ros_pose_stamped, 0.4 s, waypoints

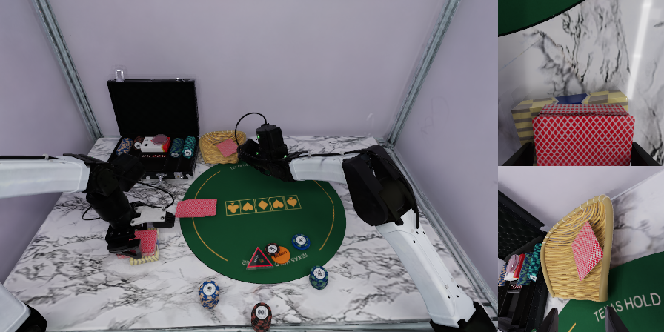R 565 7 76, 77 50 -40, 12 -72 -68, 35. L 245 265 34, 1 -18 -98, -99 -12 1, 75. Camera -160 -6 637, 76 0 -65, 0 -100 1
right_pose: {position: {x: 0.5654, y: 0.0072, z: 0.0762}, orientation: {x: -0.829, y: 0.110, z: -0.419, w: 0.355}}
right_gripper: {position: 0.0351}
left_pose: {position: {x: 0.2445, y: 0.2649, z: 0.0342}, orientation: {x: 0.747, y: -0.659, z: 0.063, w: 0.063}}
left_gripper: {position: 0.0751}

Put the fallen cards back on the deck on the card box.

right_pose: {position: {x: 0.5654, y: 0.0072, z: 0.0762}, orientation: {x: -0.829, y: 0.107, z: -0.418, w: 0.356}}
right_gripper: {position: 0.0360}
left_pose: {position: {x: 0.2865, y: 0.2489, z: 0.0650}, orientation: {x: 0.739, y: -0.667, z: 0.060, w: 0.065}}
left_gripper: {position: 0.0765}
